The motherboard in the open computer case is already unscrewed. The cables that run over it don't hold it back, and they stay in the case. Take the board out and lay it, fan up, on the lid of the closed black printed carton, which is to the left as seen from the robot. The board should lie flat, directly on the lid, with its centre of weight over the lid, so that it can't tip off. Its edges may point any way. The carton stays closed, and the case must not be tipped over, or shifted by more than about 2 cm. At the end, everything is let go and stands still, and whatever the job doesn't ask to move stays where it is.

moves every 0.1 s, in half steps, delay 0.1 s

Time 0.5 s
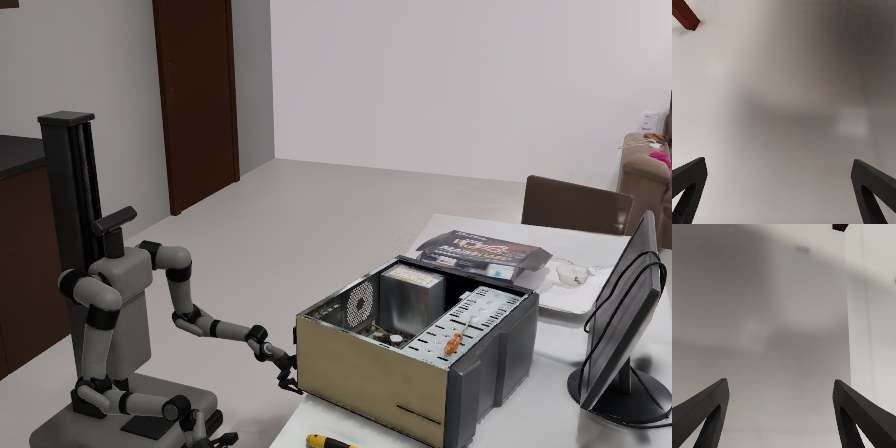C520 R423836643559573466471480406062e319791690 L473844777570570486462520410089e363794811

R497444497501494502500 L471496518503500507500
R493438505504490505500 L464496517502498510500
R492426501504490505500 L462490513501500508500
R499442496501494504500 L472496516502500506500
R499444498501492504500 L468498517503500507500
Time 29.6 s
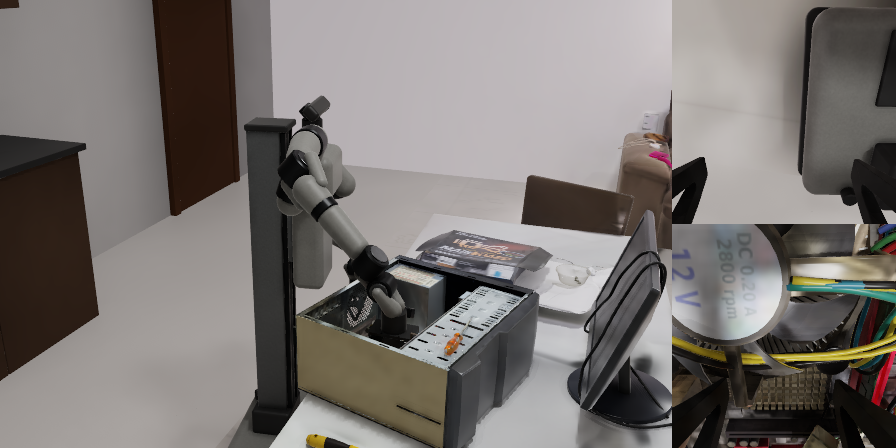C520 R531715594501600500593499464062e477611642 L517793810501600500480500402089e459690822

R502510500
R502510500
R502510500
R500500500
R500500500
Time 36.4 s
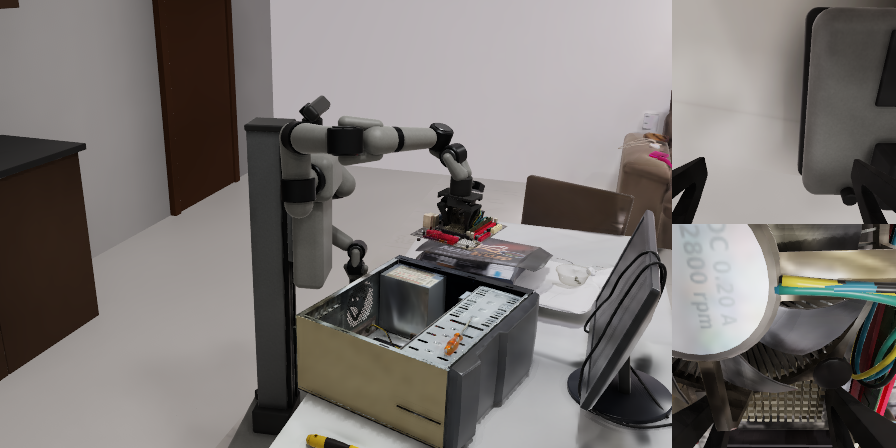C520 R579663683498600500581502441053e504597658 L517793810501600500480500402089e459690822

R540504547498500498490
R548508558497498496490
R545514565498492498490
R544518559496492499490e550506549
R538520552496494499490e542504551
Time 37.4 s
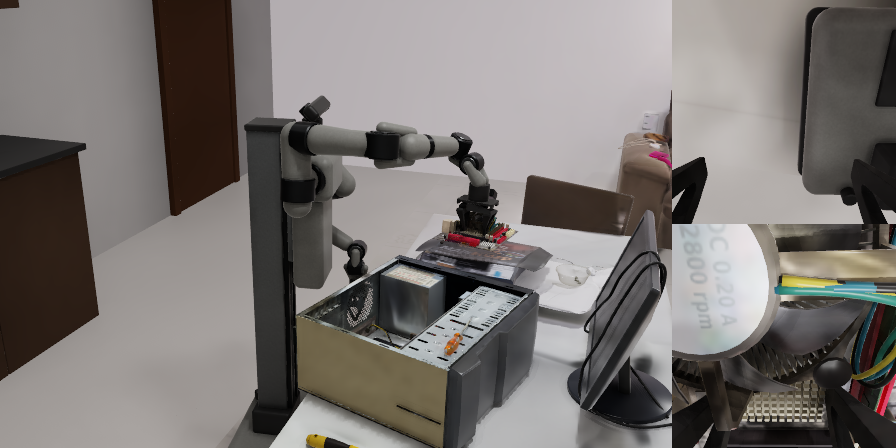C520 R596676709495600494586501449053e528605677 L517793811501600500480500402089e459690822

R519522527
R519510515
R518504511e508498519
R516502509e506496519
R512502510
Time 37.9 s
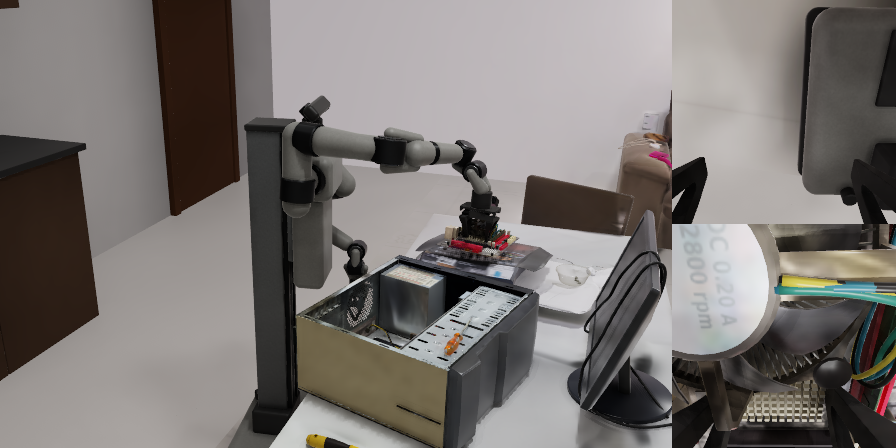C520 R599683713495600493586501450053e532609682 L517793811501600500480500402089e459690822

R511500516
R512502512
R512502510
R514500510
R514496508
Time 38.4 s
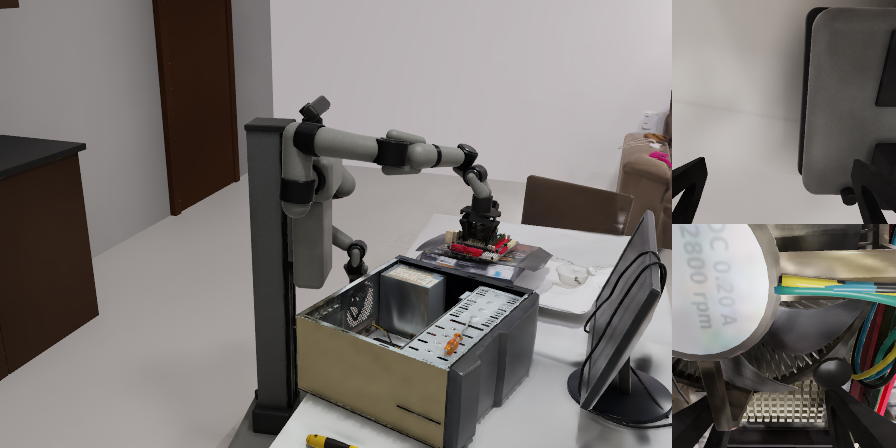C520 R600687715494600493586502450053e533611684 L517793811501600500480500402089e459690822

R511492506
R511488502e498486509
R511486502e498486509
R509484502
R509482504
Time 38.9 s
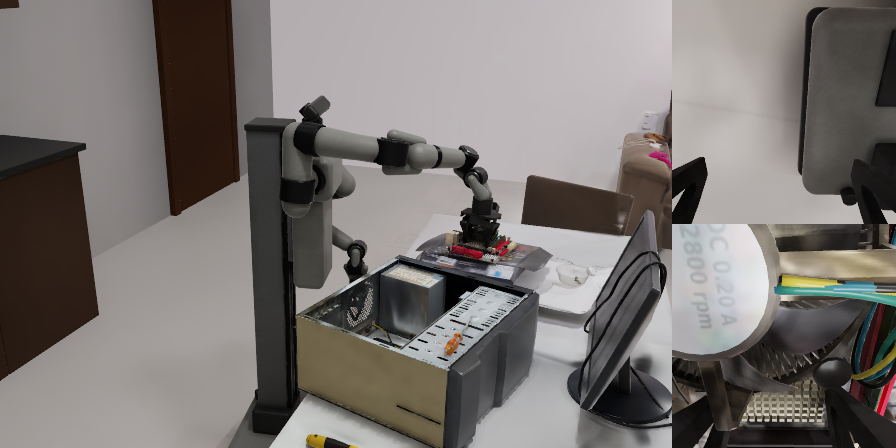C520 R600688715494600494586502450053e534611685 L517793811501600500480500402089e459690822

R506488501
R504492499
R502496500
hold
hold
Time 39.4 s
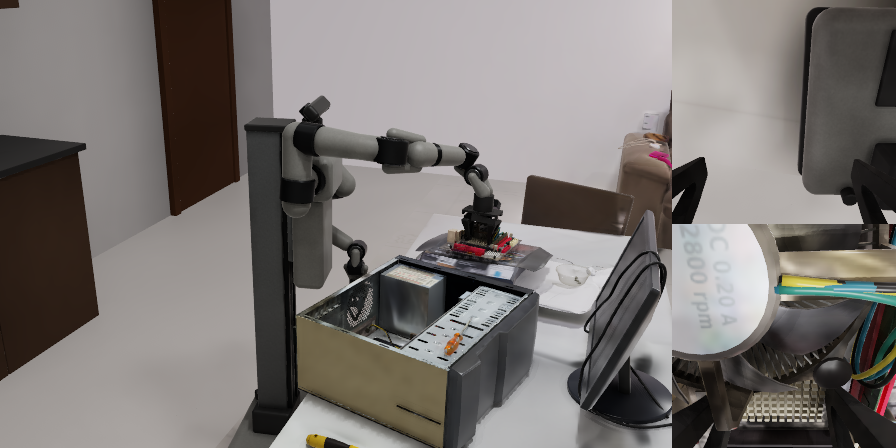C520 R602686715496600493586500450053e534610686 L517793811501600500480500402089e459690822

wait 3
R500504500
R500508500500498500490
R498512500
R496518501
R496516501
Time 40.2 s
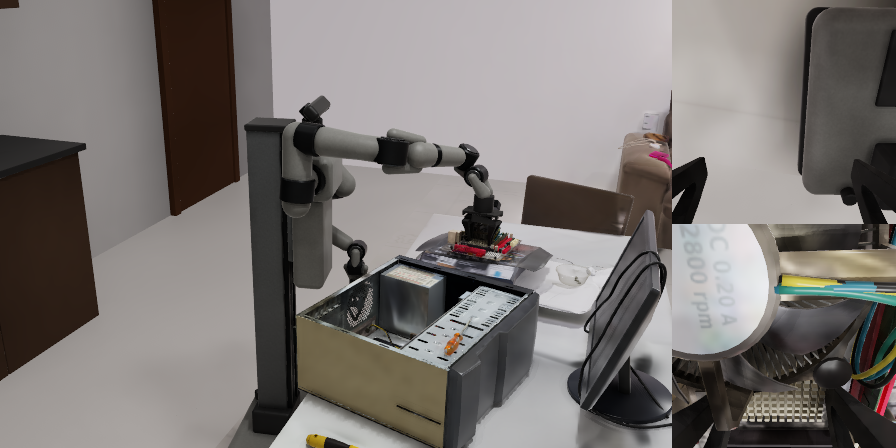C520 R602687715497600493587500450053e534611686 L517793811501600500480500402089e459690822

R496514501
R496514501
R496516503
R496518501e501500506
R496518503e502500508
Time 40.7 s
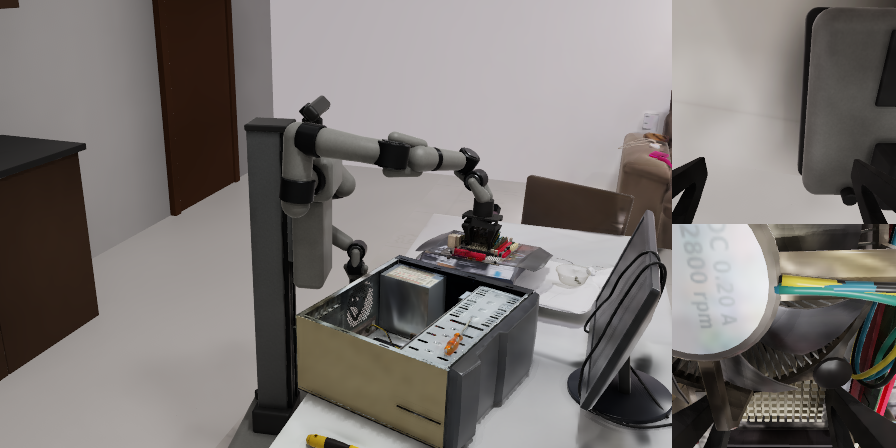C520 R602690715497600494587500450053e534612685 L517793811501600500480500402089e459690822

R497518505
R494524503
R496526501
R500500500500500500490
R500500500
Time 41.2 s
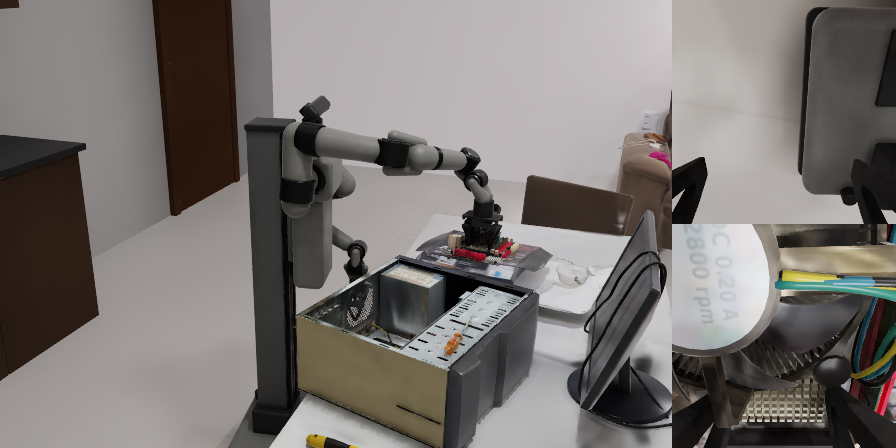C520 R602690716498600494587499450053e534612686 L517793810501600500480500402089e460690822

R498504498
R496506499
R496506499500500502514
R496506499500500502512
R496508499500500502511
R496506499
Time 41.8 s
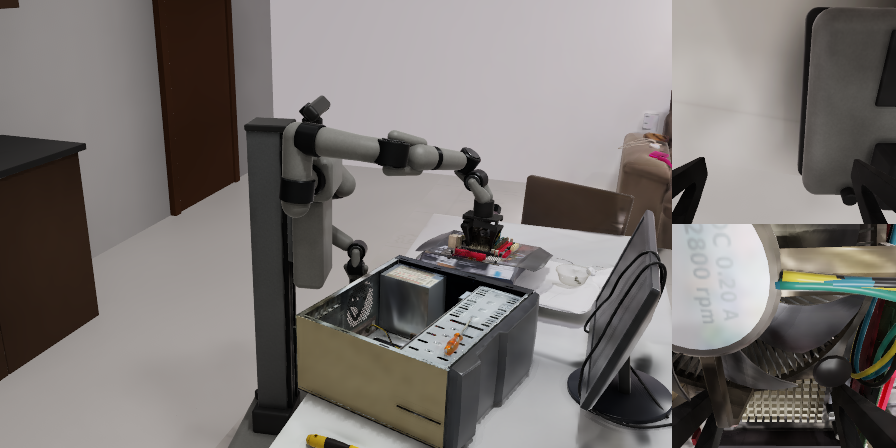C520 R603690716498600494587499450062e534611686 L517793810501600500480500402089e460690822

R498506498
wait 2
R497486496
R497472494
R491442485
R487418474
R475414456
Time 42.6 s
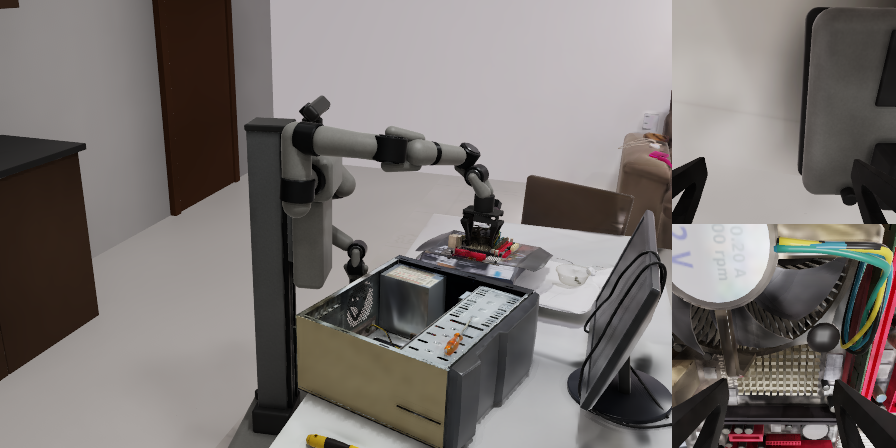C520 R602684714497600494587499450062e532608685 L517793810501600500480500402089e459690822

R464424442
R459444435
R462456440
R465468454
R477478474
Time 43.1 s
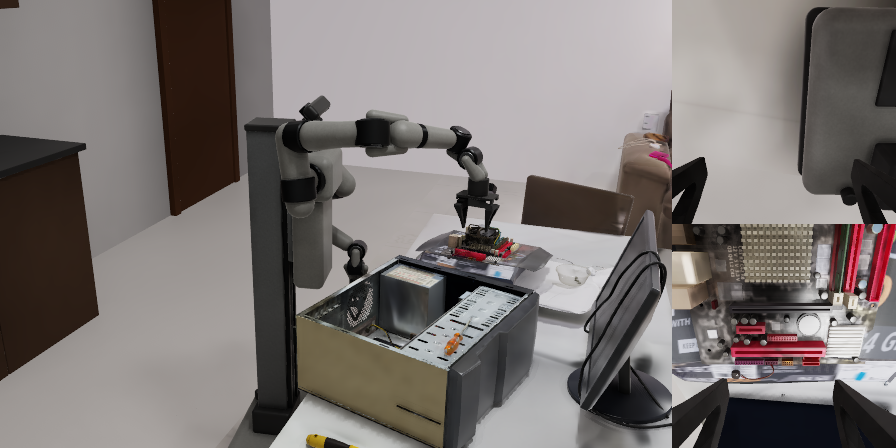C520 R594669700498600494587498450062e521596676 L517793810501600500480500402089e459690822

R482482479
R480484481
R480484481
R484482481
R485486487
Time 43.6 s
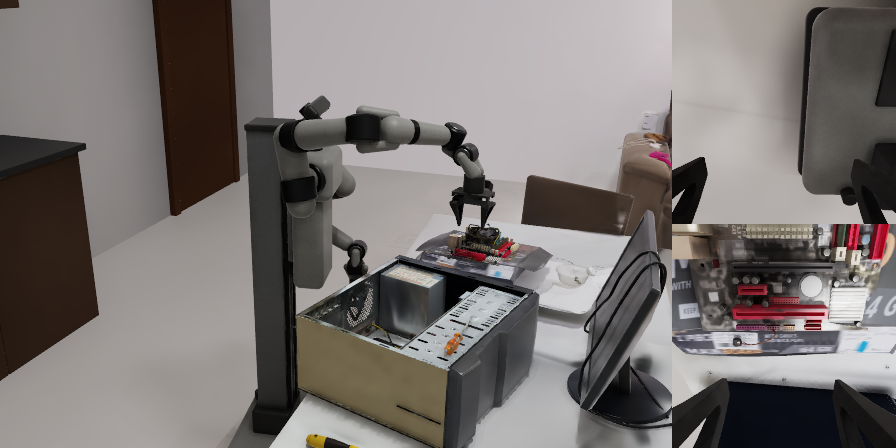C520 R590666694498600494586498450062e515593673 L517793810501600500480500402089e459690822

R486488490
R488490492
R488490492
R488490492
R491492494
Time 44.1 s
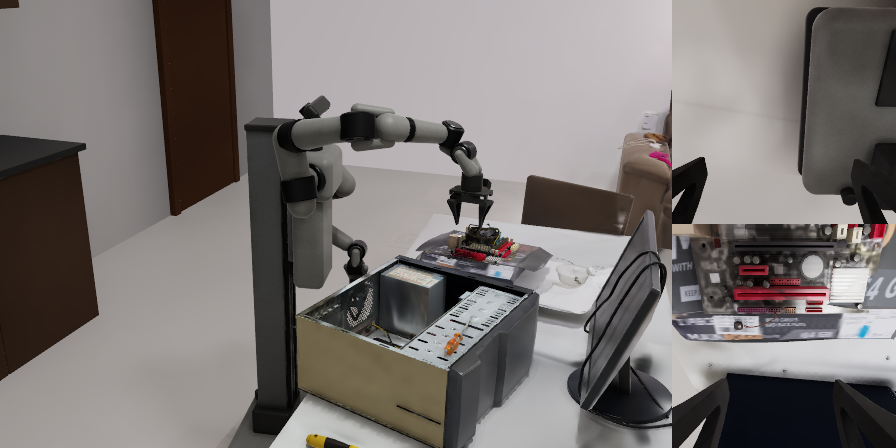C520 R588664691498600494586498450062e512591671 L517793810501600500480500402089e459690822

R493494497
R494498501
R494498503
R496498503
R496498503
R496498501
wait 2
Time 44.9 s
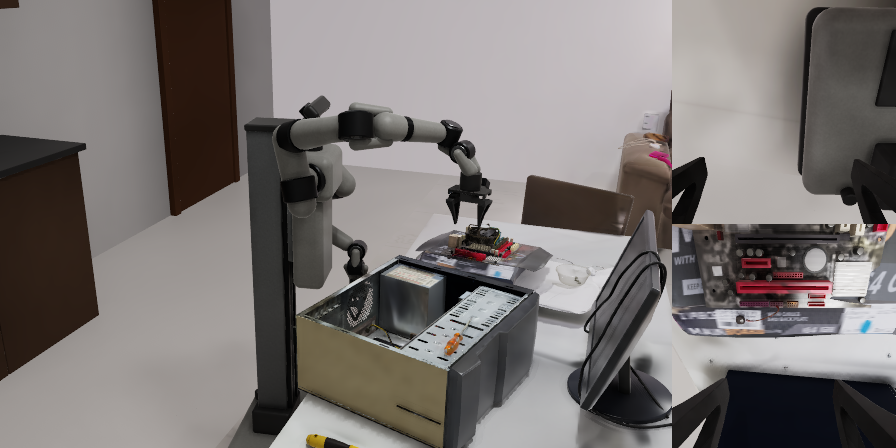C520 R587663691498600494587499450062e510591670 L517793810501600500480500402089e459690822

hold
hold
hold
hold
hold
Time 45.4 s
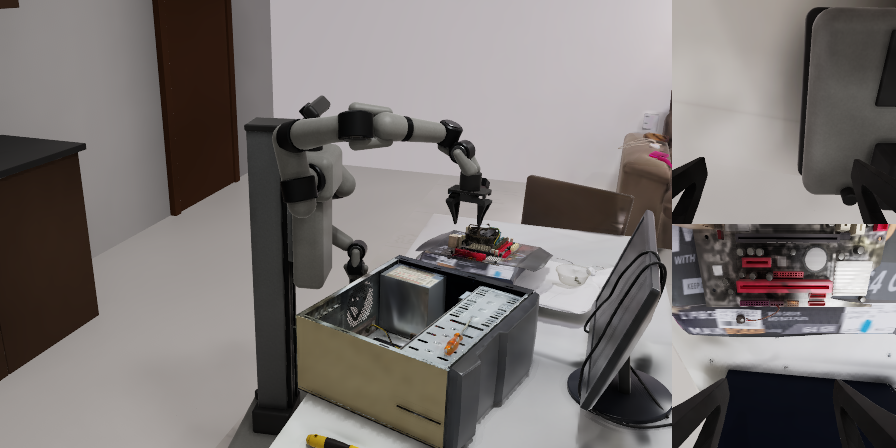C520 R587663691498600494587499450062e510591670 L517793810501600500480500402089e459690822

hold
hold
hold
hold
hold
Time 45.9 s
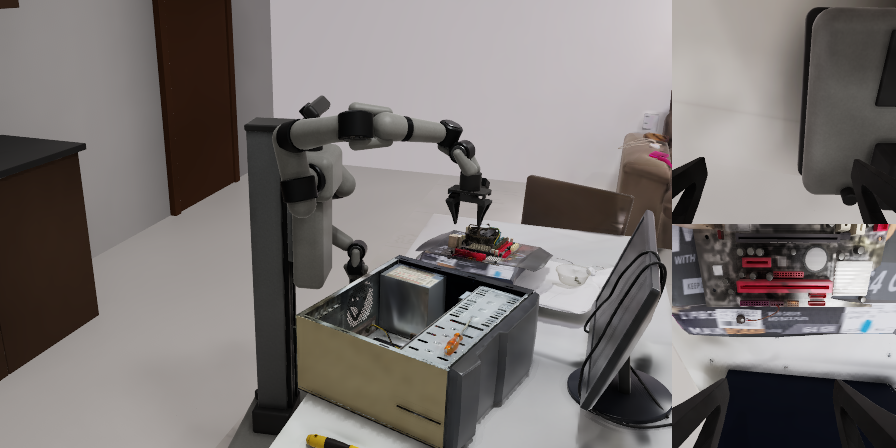C520 R587663691498600494587499450062e510591670 L517793810501600500480500402089e459690822

hold
hold
hold
hold
hold
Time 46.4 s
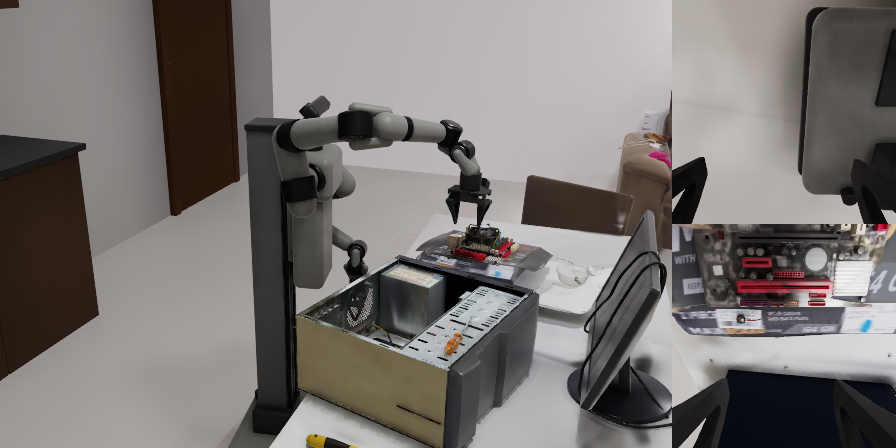C520 R587663691498600494587499450062e510591670 L517793810501600500480500402089e459690822

done
